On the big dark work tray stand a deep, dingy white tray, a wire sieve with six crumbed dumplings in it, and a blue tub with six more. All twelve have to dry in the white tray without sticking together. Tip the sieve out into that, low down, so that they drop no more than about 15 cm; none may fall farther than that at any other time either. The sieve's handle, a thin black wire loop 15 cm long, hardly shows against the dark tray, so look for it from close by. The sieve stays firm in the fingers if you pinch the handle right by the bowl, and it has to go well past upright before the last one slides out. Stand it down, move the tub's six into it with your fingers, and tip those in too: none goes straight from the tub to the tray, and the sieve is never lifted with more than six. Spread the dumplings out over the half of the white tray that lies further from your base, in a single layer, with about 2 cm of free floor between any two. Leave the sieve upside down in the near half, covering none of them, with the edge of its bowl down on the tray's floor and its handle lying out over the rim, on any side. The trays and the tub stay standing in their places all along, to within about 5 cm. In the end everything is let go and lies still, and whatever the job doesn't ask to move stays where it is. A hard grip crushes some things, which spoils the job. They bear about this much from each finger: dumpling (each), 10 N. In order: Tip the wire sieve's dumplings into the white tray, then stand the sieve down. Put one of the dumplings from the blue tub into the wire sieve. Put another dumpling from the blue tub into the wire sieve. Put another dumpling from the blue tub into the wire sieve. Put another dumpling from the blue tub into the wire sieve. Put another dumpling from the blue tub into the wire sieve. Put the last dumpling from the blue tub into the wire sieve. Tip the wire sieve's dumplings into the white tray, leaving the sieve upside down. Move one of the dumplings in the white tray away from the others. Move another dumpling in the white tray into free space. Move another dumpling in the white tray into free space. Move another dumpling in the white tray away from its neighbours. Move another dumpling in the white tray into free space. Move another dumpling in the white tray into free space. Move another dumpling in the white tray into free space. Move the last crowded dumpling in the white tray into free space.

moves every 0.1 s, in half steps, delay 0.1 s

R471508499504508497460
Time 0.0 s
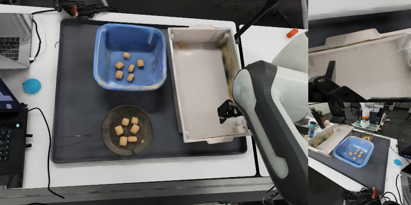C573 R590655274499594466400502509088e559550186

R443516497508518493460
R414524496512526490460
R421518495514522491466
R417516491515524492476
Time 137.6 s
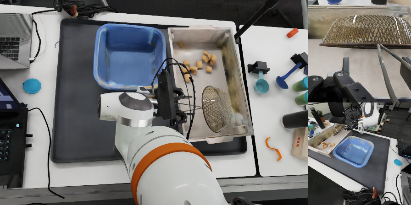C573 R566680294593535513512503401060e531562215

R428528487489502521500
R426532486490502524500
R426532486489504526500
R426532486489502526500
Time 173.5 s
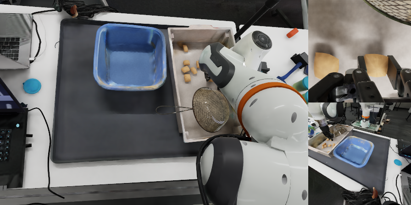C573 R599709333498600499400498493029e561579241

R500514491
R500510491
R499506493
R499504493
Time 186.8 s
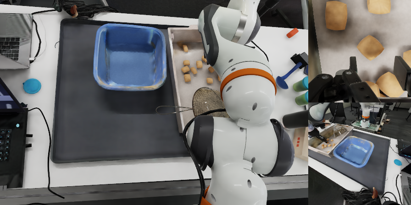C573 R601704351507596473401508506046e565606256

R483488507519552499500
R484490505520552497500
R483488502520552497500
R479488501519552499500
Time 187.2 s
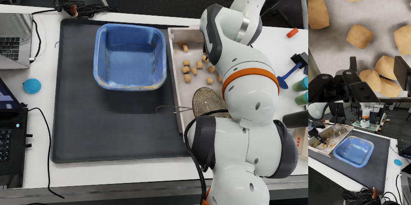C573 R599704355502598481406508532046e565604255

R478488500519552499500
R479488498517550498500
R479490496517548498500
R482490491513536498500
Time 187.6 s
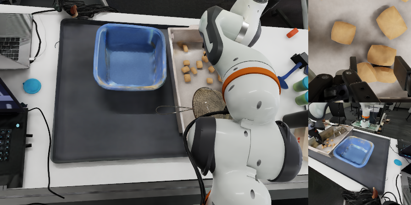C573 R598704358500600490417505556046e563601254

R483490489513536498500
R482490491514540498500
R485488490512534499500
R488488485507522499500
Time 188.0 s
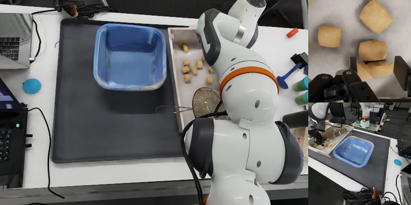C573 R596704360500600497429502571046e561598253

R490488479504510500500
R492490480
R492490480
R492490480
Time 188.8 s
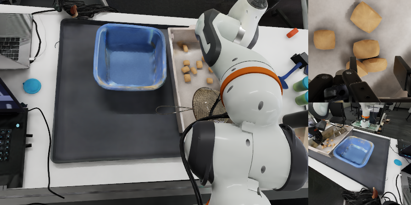C573 R595700360500600501434499575046e559593251

R503516490
R501510498
R501504503
R501500507
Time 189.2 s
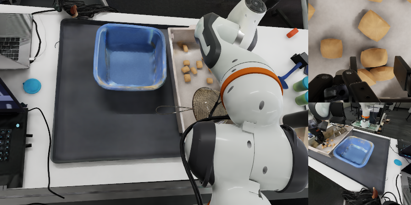C573 R595703357500600499434500576046e559592250

R501500507
R501500507
R501500507
R502500505
R502500505
R502502505
R503502504
R501504503
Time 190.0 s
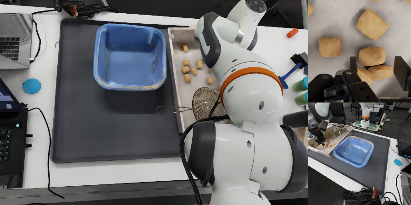C573 R595702358500600500434500575046e559592250

R502504501
R502504501
R503504499
hold
hold
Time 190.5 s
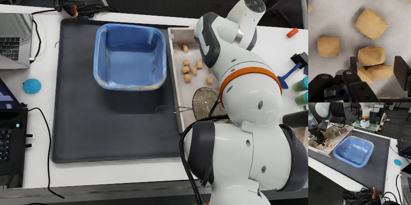C573 R595703358500600500434500575046e559593251

hold
hold
hold
hold
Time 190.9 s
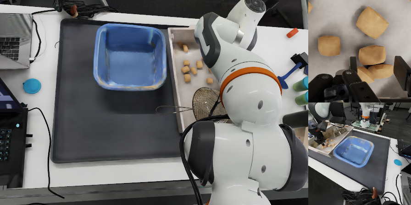C573 R595703358500600500434500575046e559593251

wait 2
R496514498
R496526500
R494536499
R495534502
R497530505
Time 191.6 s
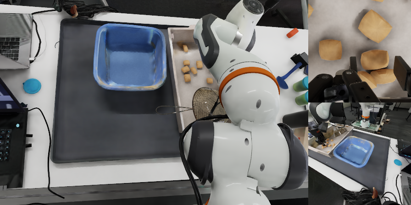C573 R595706357500600498434501575046e559594251

R499526511
R500522513
R500522513
R500520513
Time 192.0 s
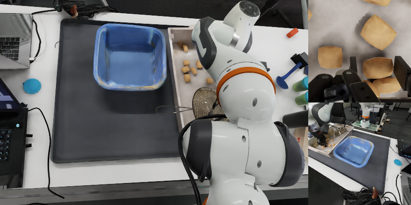C573 R595709357500600497434502575046e559596252

R500520513
R500516513
R500512513
R500508513
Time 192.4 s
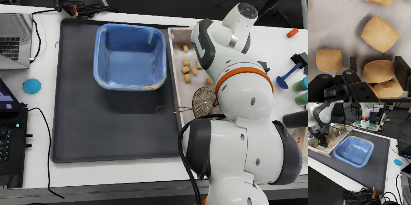C573 R595711357500600497434502575046e560597253

R498506512
R497504510
R497502505
hold
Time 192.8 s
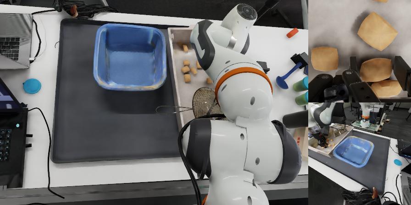C573 R595712358500600499434501575046e560598253

hold
hold
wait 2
R499500497500500500490
R499500497500500500490
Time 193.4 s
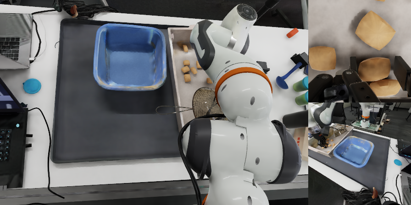C573 R595712359500600500434500575045e560598253

R499500497500500500493
hold
R498460499500496500500
R496420503501492498500
R492418512504480497500
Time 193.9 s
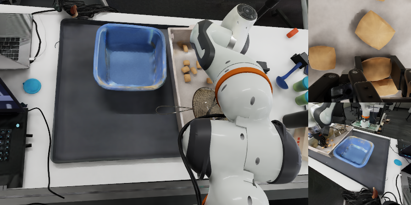C573 R595711359500600500434500575036e560597253

R485428515505470496500
R481456515505458494500
R481480515505452491500
R483492520507448490500
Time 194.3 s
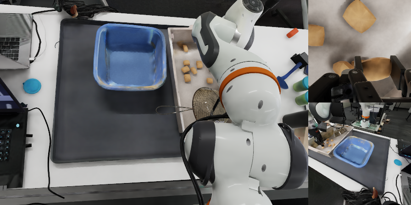C573 R592702364500600505424496565036e560594251

R486496522508446488500
R487494525510446489500
R489494526510446489500
R488494528510446489500
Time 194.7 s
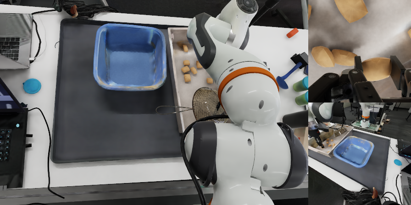C573 R588702368500599511410496543036e560594251

R488496528511446488500
R489502526510450489500
R491508522508454488500
R496522516505466491500
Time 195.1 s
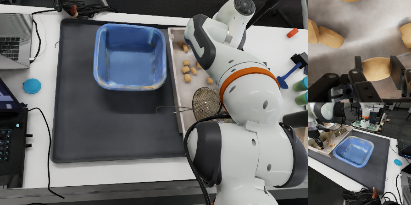C573 R585702373500598518402496519036e561594251

R502532510502478492500
R505536507502486492500
R508526506501490494500
R506522505501492494500
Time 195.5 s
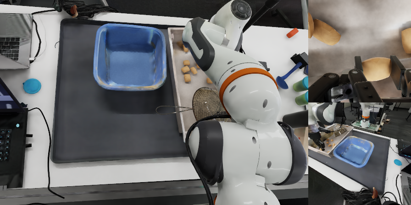C573 R584705374499598520400497508036e562596252

R506518505501494494500
R506518505501496494500
R506520505500496496500
R507520504498496495500
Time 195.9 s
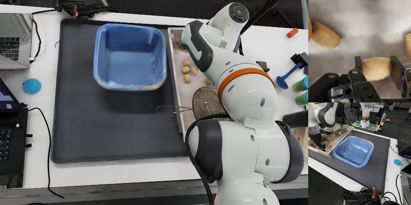C573 R584708374499598520400497507036e562598253

R507518504498494495500
R508512506501494494500
R507506508501496494500
R507504508501496494500
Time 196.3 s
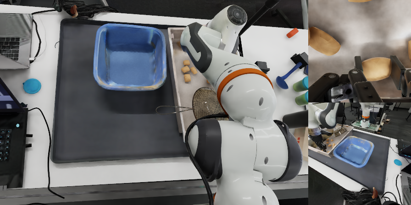C573 R584711374499598520400498507036e563599253

R505502507498496495500
R506502505498496495500
R506502505498496495500
R504502505
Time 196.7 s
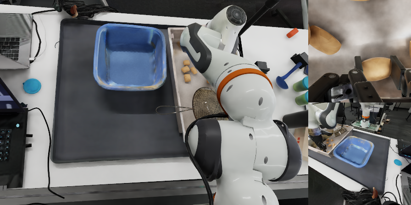C573 R584711374500598520400499506036e563599253

R504502505
hold
hold
hold
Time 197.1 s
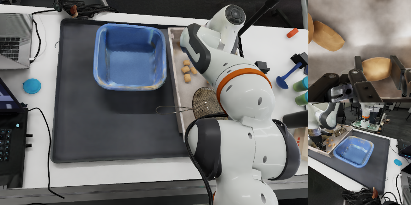C573 R585711375501598521400500504036e563600253

hold
R497498496
R497498496
hold
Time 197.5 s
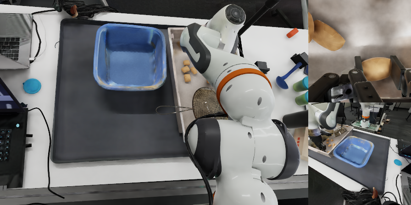C573 R585711375501598520400500504036e563600254

hold
hold
hold
R498498499500500500509
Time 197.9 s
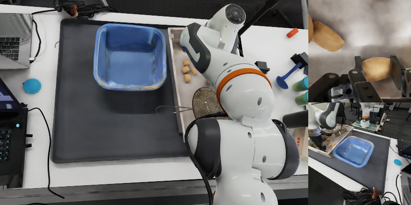C573 R585711375501598520400500505036e563600254

R498498499500500500509
R502460496499504502506
R505420496499510502500
R509422491497522505500
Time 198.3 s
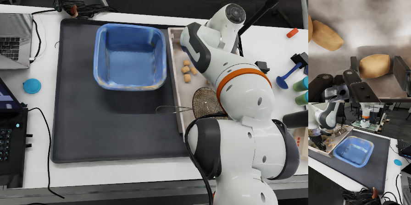C573 R585710375501598520400500506045e563600253

R514436482495532509500
R519464476494542512500
R523488474493548514500
R523500474493552517500
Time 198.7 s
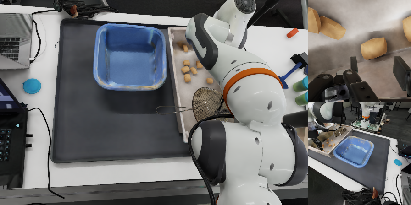C573 R587701374500598518402496522045e563596252

R519500476493552517500
R516498477494554520500
R516496479494554520500
R515494481494554520500
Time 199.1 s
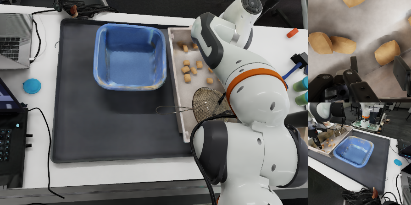C573 R591702371498599514412491546045e564595251

R516492481494554520500
R515492483494554520500
R515492483494554520500
R515492483494554520500
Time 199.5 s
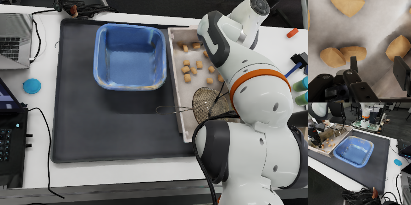C573 R594702368494599512428487568045e565595251

R515492483494554520500
R515494483494554520500
R515494483494556520500
R515492483497556519500
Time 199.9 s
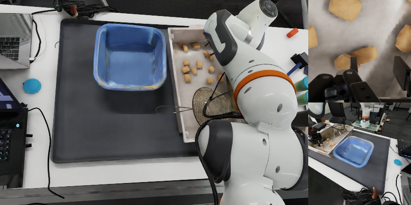C573 R597702366489599511450485585045e567595251

R515492483497556519500
R514492482495552518500
R511494479495548518500
R507494481496540516500
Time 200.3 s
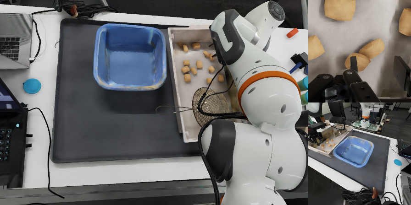C573 R600702364486598511475485596045e568595250

R507494481496538516500
R507494481496540516500
R507494481497538514500
R504494484498528512500
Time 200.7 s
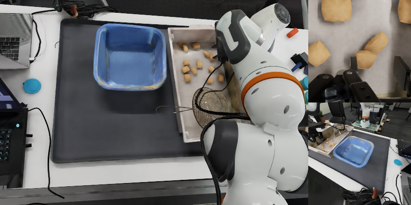C573 R603702363482598512494487599045e569595250

R498494486500516509500
R495492488501510507500
R492492489502506505500
R492492489502504505500
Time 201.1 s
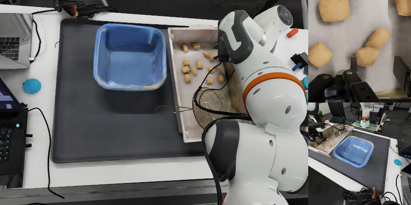C573 R604702362481597512502488599045e570595250

R492492489502504505500
R494492490
R497494492
R497496496
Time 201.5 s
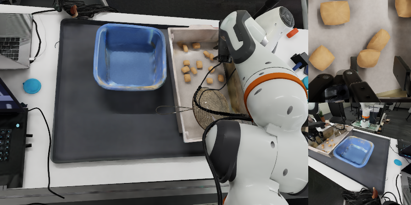C573 R603701361479597513505488599045e570594250

hold
hold
R501504503
R503504504
